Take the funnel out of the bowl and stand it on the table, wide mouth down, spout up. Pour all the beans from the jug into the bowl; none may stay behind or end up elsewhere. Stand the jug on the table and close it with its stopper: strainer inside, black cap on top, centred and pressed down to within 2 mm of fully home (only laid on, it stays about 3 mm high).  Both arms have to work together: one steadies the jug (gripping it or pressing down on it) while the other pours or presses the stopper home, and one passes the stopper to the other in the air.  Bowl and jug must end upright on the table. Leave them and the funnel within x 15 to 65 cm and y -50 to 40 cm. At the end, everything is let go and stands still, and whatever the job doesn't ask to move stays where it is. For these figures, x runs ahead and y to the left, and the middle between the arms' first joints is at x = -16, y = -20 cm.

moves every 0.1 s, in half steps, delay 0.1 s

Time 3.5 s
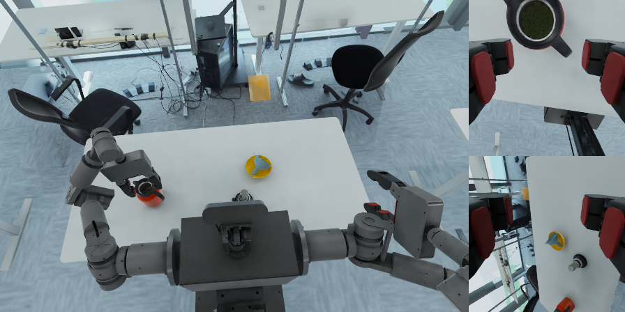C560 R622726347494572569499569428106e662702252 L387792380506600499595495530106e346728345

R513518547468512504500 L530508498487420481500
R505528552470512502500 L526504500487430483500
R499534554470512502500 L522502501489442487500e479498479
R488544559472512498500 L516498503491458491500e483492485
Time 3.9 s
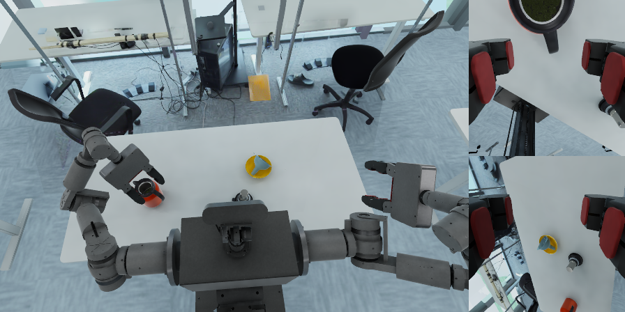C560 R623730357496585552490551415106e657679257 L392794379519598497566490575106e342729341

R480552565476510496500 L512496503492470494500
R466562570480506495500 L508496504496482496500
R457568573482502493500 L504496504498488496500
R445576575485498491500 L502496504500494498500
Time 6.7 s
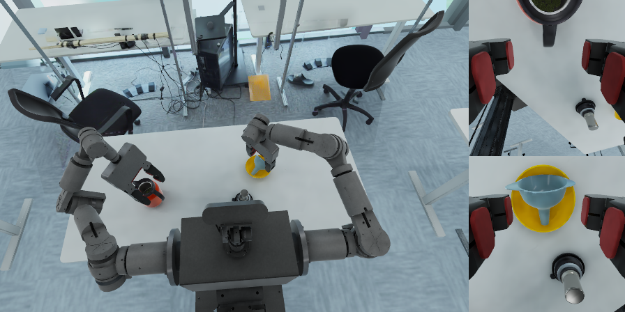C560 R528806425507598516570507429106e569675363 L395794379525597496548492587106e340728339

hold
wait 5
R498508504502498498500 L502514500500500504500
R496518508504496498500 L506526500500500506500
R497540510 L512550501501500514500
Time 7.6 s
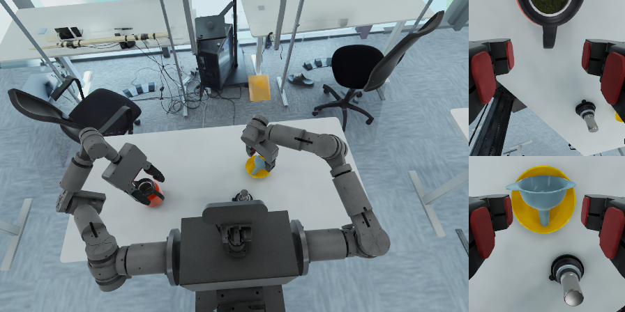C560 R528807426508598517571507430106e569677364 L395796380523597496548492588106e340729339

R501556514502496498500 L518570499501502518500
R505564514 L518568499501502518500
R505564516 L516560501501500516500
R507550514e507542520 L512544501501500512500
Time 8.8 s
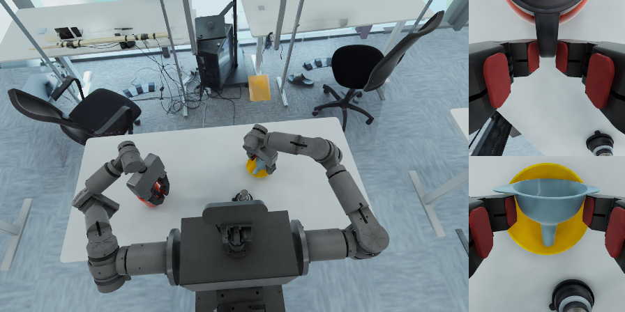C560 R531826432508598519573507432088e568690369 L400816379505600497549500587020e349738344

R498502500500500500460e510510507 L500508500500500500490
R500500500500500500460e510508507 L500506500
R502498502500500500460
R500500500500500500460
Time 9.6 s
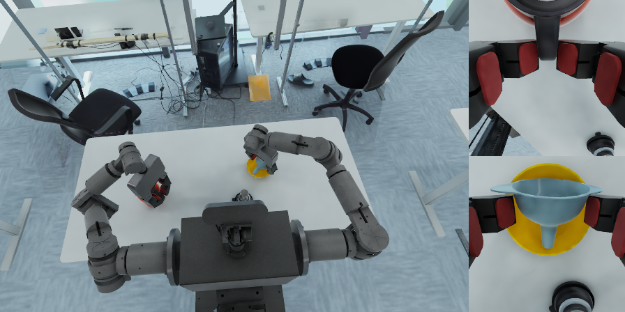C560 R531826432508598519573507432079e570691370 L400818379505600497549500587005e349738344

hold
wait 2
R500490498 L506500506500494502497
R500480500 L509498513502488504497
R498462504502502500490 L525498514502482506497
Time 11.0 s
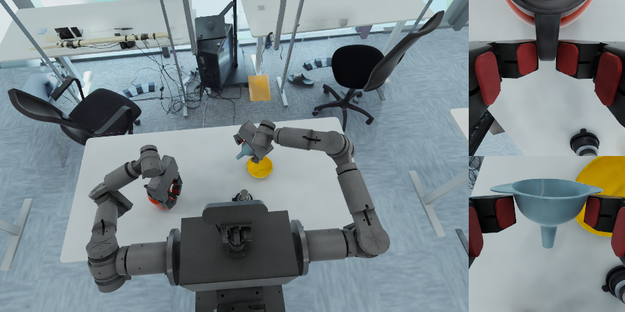C560 R508810447480592534561539431079e578681369 L417818378501600499536500593003e363740352

R405520540496532562490 L510500495
R414516531490536561490e523540517 L504494496498498500540
R422514523486536561490 L502490500498498500540
R427510513484536561490 L500484502500498498540
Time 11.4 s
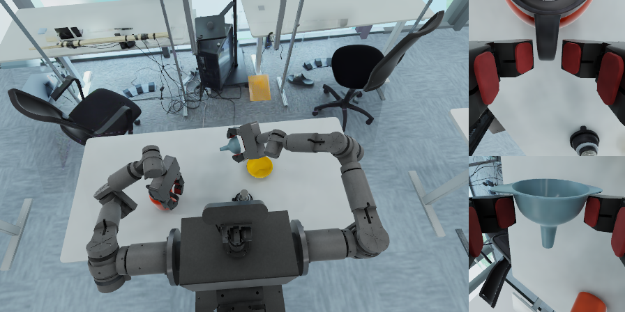C560 R489814456452578540520555419079e583688372 L419817378501600499536500593035e366742353

R431508510484538561490e454540497 L500480500500500500540
R433504508482540563490 L498472498500500500540
R432504504482540565490 L498464500500502500526
R440508500482540565490 L496440502500508500511
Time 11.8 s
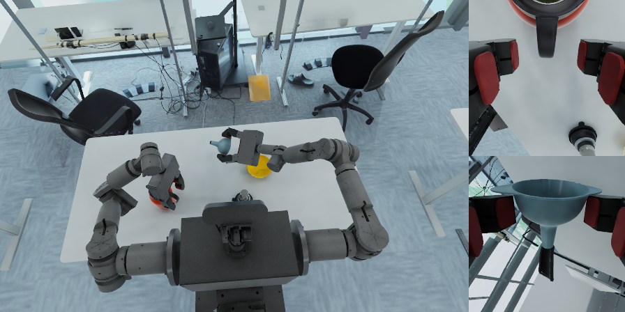C560 R475816458433556548473543414079e578700373 L419812378501600499536500593101e367738354

R444512494484538563490 L496416502500512498500
R454516493488532555490 L484404503502536494500
R462516492491526548490 L472400506503558492500e466420502
R474516492494520536490 L465430508504572492500e455440489
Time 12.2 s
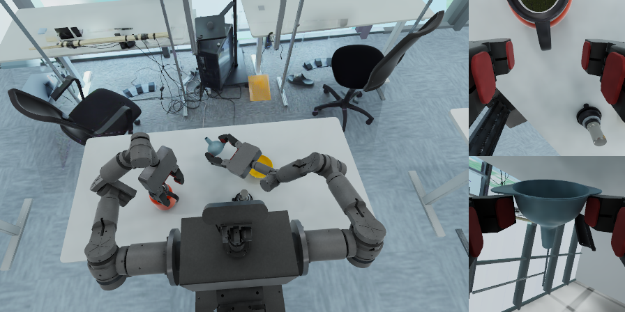C560 R465819457428532562440516422079e575724373 L417795378504600499554498584106e366729357

R481516491494514526490 L461460508507576490500
R486516493497508518490 L464484502506572492500
R492514496499504512490e501550482 L466496502506566492500
R496510498500502506490e507534488 L472502500506554494500
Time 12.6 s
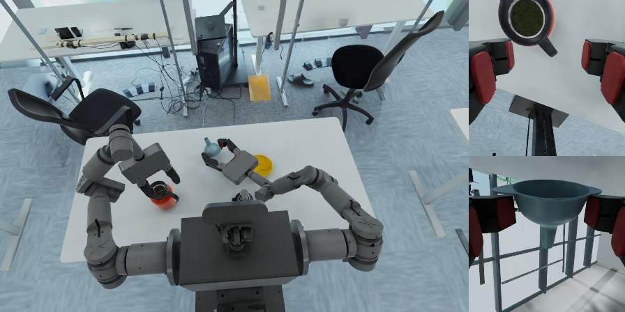C560 R461822456429521567431502427079e572740368 L409787380510599500589491544106e357722353

R498508498 L478504501506544494500e463500478
R498506500 L484502499504532496500e469494480
L486502499502522496500
L492502499502516498500
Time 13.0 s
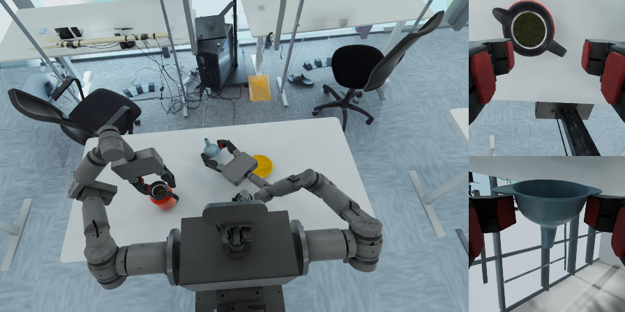C560 R461824456429520568431501428079e573744366 L404788380513599500598487515106e350723349

L496502500502510498500
hold
hold
hold
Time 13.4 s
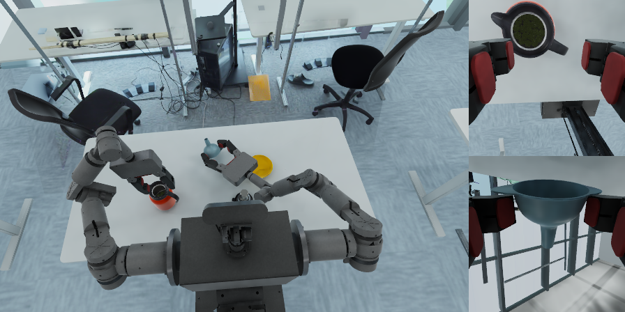C560 R461824456429520568431501428079e573744366 L404788380515599500599485509106e349724348

hold
R500508498
R502516498
R504530496
R504540494
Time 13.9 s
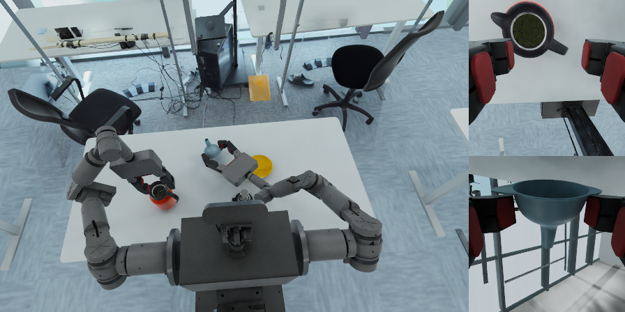C560 R461826456429519568431501428079e572746365 L404788380515599500599485508106e349724348

R505540490
R505534488
R507526490
R504518492
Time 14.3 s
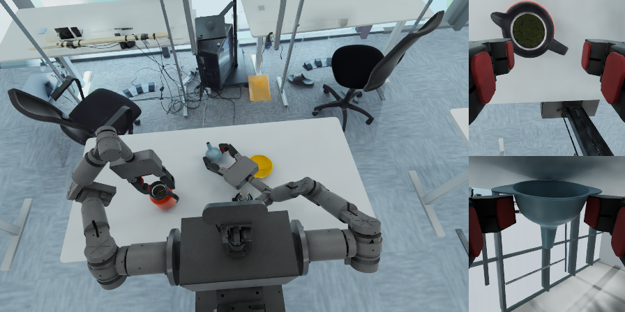C560 R463832455430519568431501428080e571752361 L404788380515599500599485508106e349724348

R502512496
R502508496e512510499
R504504494498500500540e518504505
R506500492498500500540
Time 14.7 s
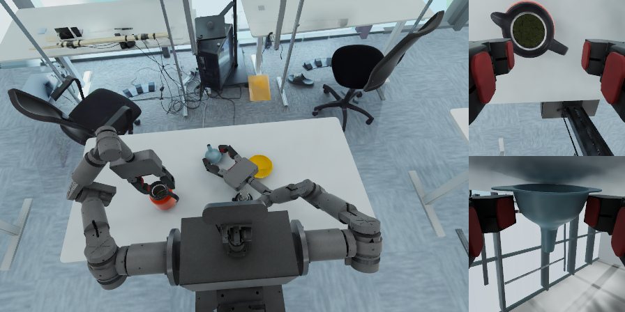C560 R462834453429519568431500428079e572754360 L404788380515599500599485508106e349724348

R506500498500500500540
hold
hold
hold
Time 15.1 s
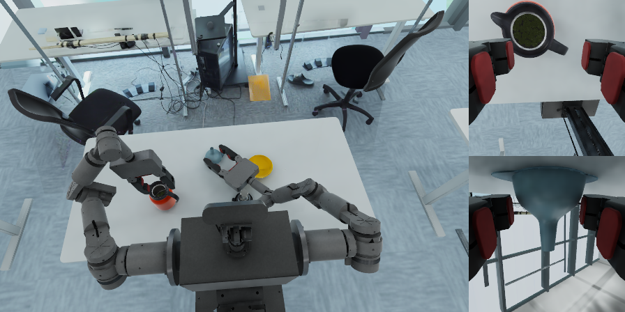C560 R463835452429520568431500428106e574754361 L404788380515599500599485508106e349724348

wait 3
R506498492
R515494485
R534488472
R550482463502498500500
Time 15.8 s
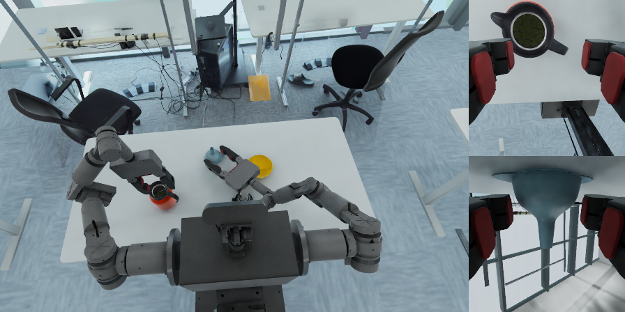C560 R465834449429520567431500427106e577753363 L404788380515599500599485508106e349724348

R577478453504496500500
R594474444506494500500
R606476441508490501500
R608478443510488501500
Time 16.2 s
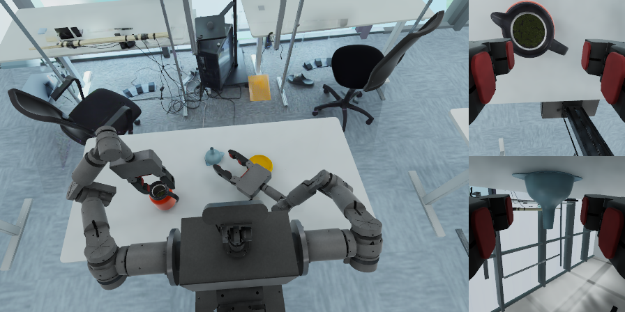C560 R480829438426517565434501425106e591748368 L404788380515599500599485508106e349724348

R612484445510488499500
R610486443510488499500
R612488443512490501500
R612492441510490501500e581508479
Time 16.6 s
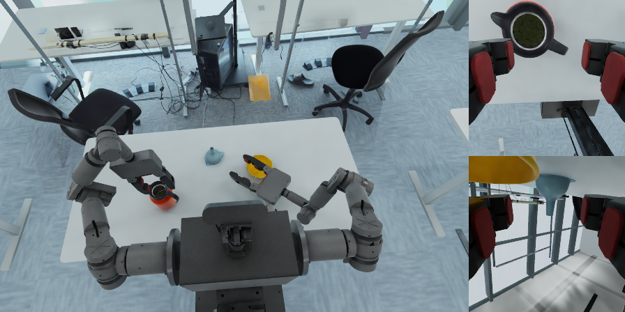C560 R503826426420513559441508419106e608746368 L404788380515599500599485508106e349724348

R608494435508494501500e580508475
R605498430506498498500
R591498418504502498500
R580498407500506498500
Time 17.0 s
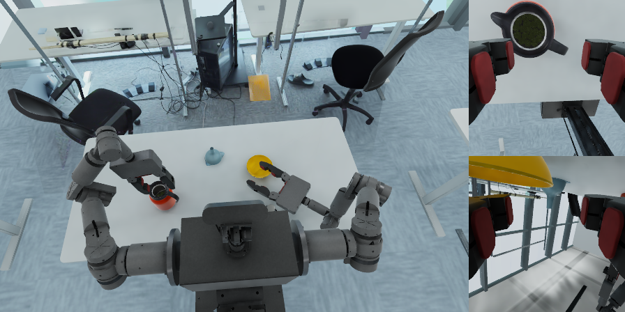C560 R525824412419510557444513418106e622748363 L404788380515599500599485508106e349724348

R555504393494510500500
R533508386490514499500
R503514384486514499500
R483516387484512499500
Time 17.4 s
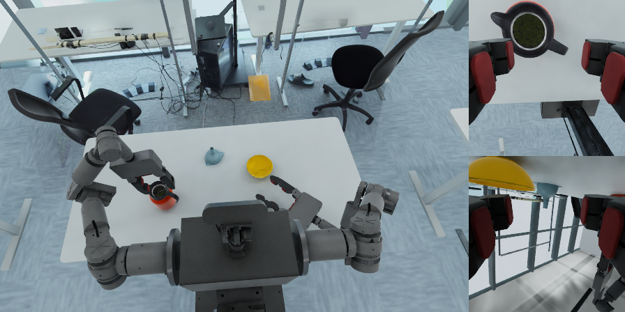C560 R535826390423513563438510422106e629754356 L404788380515599500599485508106e349724348

R474514408486508499500e492552461
R473514426488506501500e490546463
R475512444492504501500
R479510457494502500500
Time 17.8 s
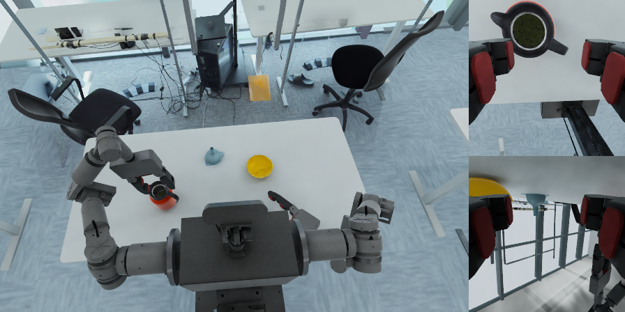C560 R530829372427519565434503425106e627764349 L404788380515599500599485508106e349724348

R484506471
R487504481498500500500
R495502492
hold
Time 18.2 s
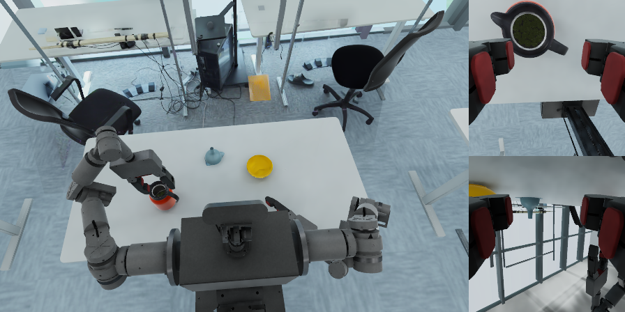C560 R527830366427521565434501425106e625768346 L404788380515599500599485508106e349724348

hold
hold
R512498507
R521496515500498502500
R545492511500490502500
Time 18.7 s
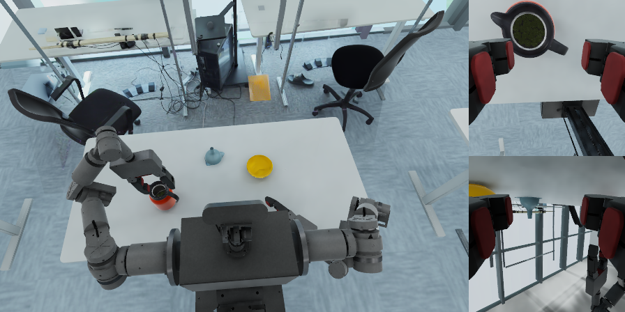C560 R527829367427521565434500425106e626767347 L404788380515599500599485508106e349724348

R570490502502484502500
R580490467502476502500
R580490433500468504500
R564496406498466502500
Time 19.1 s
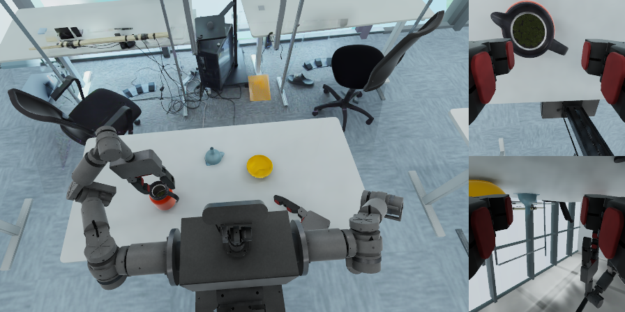C560 R541827363418518554445500417106e635758349 L404788380515599500599485508106e349724348

R547500393498464500500
R527502397498468498500e527482492
R512506407500470498500e518486495
R501508422500476498500
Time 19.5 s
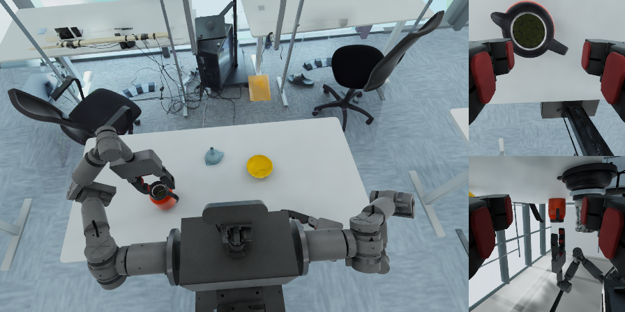C560 R550828342408520533466498406106e641754348 L404788380515599500599485508106e349724348

R498508436500482498500
R497506452502486498500
R496504464502490498500
R497502478500494500500
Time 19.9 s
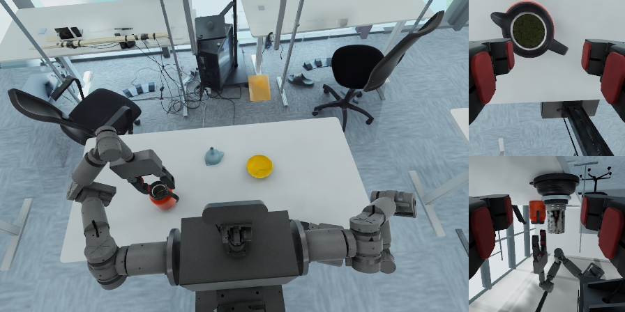C560 R550829331405521522478500403106e642753347 L404788380515599500599485508106e349724348

R499502484500496500500
R499502492
hold
hold
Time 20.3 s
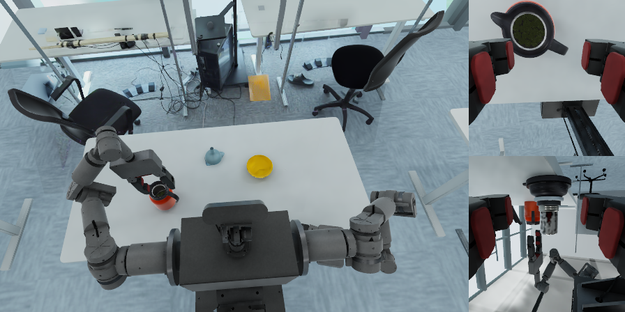C560 R549830328404521520480500402106e641754347 L404788380515599500599485508106e349724348

hold
R490502501
R478506503
R456512505500498500500
R437516508
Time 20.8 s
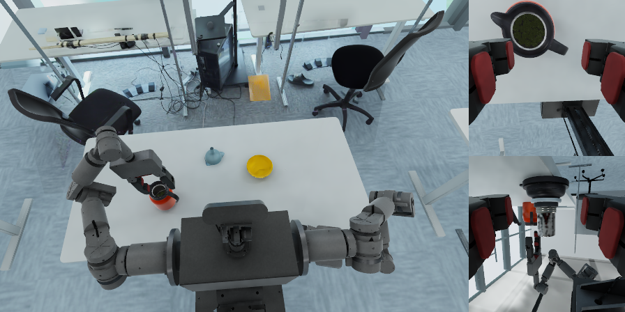C560 R546831327404521519481500402106e640754348 L404788380515599500599485508106e349724348

R427516511
R425518511
R439514508500498500500
R455510507
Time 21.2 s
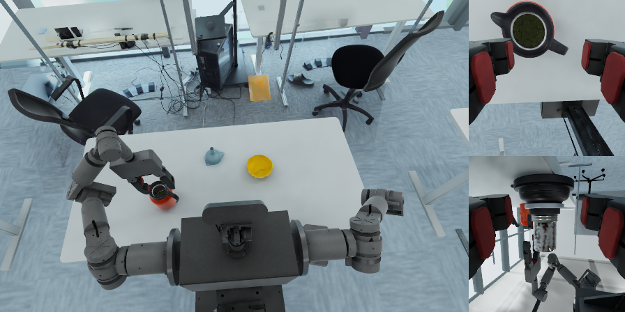C560 R532834330404521518482500402106e633757351 L404788380515599500599485508106e349724348

R470506506
R478504503
R486504501
R492504501
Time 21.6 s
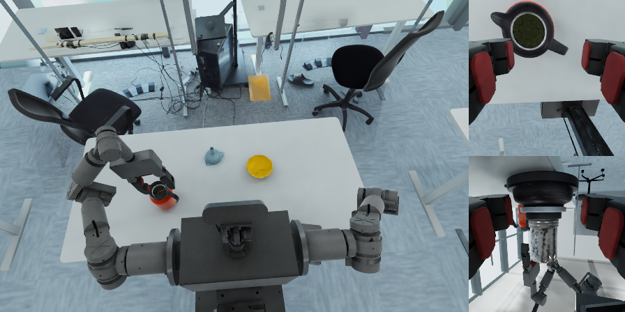C560 R526836331404521517482500402106e630758352 L404788380515599500599485508106e349724348

R496502502500500500460
R496500500500500500460
R496500500500500500460
R496500502500500500460
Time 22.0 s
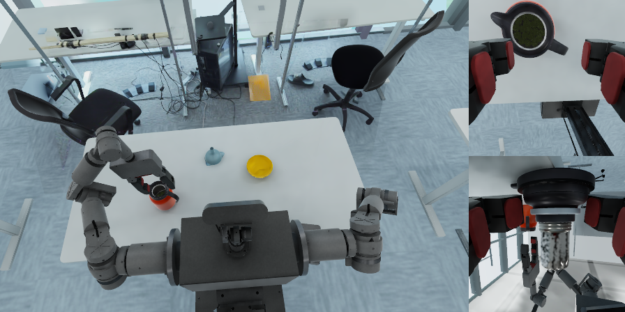C560 R525836331404522517482500402066e629758353 L404788380515599500599485508106e349724348

R498500502500500500460
R498500500500500500460
R500500500500500500460
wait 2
R498488500
R498478500496500502490
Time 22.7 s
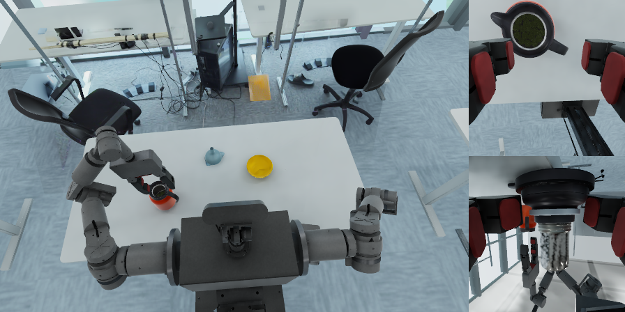C560 R524836331404522517482500402063e629757353 L404788380515599500599485508106e349724348

R494452506490504503490
R489432509484506503490
R468420528463514510490
R449414545443520516490
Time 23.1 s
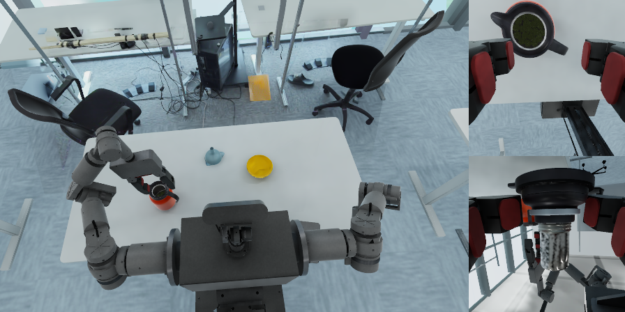C560 R522825333404521519478489403063e630751357 L404788380515599500599485508106e349724348

R430434562426526523490 Le494488498
R417456573416528529490e477490519 Le494488498
R413480575412528531490e471504514
R413492573412526531490
